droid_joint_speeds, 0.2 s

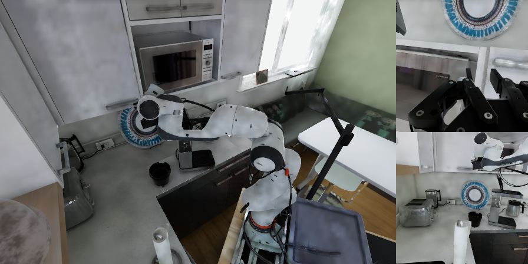R joints -54 -5 58 -94 -60 126 68, 694 -63 756, 64 -68 -36, 69 71 -13, 34. Camera 72 612 1208, 35 -72 -60, -90 -44 0

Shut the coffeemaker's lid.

[0.44, -0.43, -0.65, -0.45, 0.50, 0.18, -0.50, 0.45]
